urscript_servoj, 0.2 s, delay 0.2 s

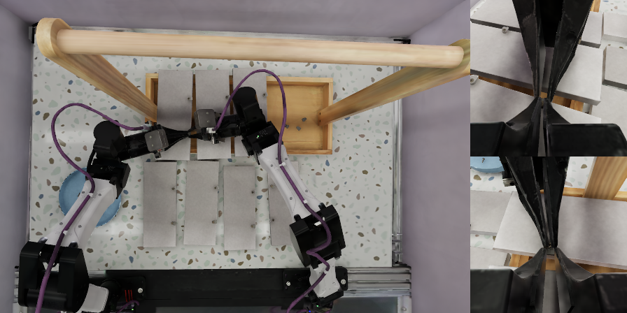R joints 23 138 103 -6 -68 -37, 450 53 87, -10 97 -24, 99 10 -3, 9. L joints -11 119 66 29 61 20, 446 75 92, 27 -94 -19, -96 -28 3, 5. Camera 378 -20 900, 1 -6 -100, -2 -100 5
servoj([0.4005, 2.4015, 1.8043, -0.1044, -1.1844, -0.6420]) # right
rq_move(228) # right
servoj([-0.1845, 2.0812, 1.1493, 0.4997, 1.0704, 0.3577]) # left
rq_move(242) # left

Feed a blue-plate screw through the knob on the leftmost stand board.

servoj([0.4022, 2.4008, 1.8007, -0.1005, -1.1819, -0.6371]) # right
rq_move(242) # right
servoj([-0.1844, 2.0790, 1.1486, 0.4971, 1.0687, 0.3604]) # left
rq_move(198) # left
